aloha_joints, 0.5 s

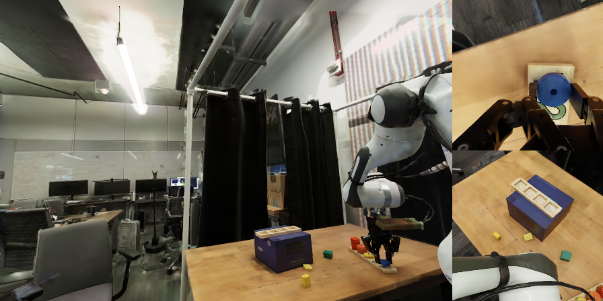R joints -25 8 -17 -132 4 141 -19, 393 -348 35, 0 0 -100, 44 90 0, 37. Camera -67 520 395, 90 -41 14, -41 -91 -4
[-0.431, 0.147, -0.294, -2.308, 0.068, 2.466, -0.330, 0.44]

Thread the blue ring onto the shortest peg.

[-0.425, 0.075, -0.294, -2.285, 0.026, 2.370, -0.293, 0.00]
